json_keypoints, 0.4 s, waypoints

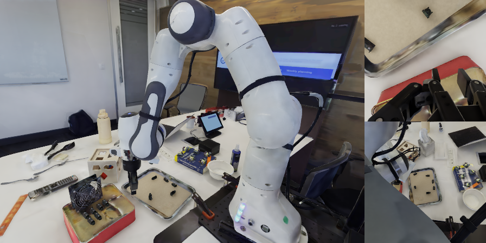R 438 178 109, -1 -1 -100, -92 38 1, 30. Camera -131 487 664, 65 -68 -35, -70 -71 6
{"arm": {"points": [439.2, 178.9, 228.9, 460.7, 168.3, 108.7, 414.6, 187.5, 109.1]}}

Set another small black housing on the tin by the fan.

{"arm": {"points": [434.2, 104.2, 221.6, 458.6, 107.9, 101.5, 409.2, 100.1, 101.7]}}
